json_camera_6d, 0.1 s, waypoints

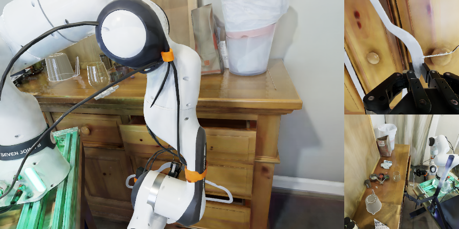R 24 199 875, 30 -30 90, 15 -92 -36, 21. Camera 346, -10 -88 -46
{"arm": {"position": [0.024, 0.199, 0.875], "rotation": [-0.942, -0.247, 0.229, 0.154, -0.921, -0.359], "gripper": 0.021}}

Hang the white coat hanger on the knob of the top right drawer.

{"arm": {"position": [0.026, 0.182, 0.905], "rotation": [-0.941, -0.249, 0.227, 0.163, -0.926, -0.340], "gripper": 0.000}}
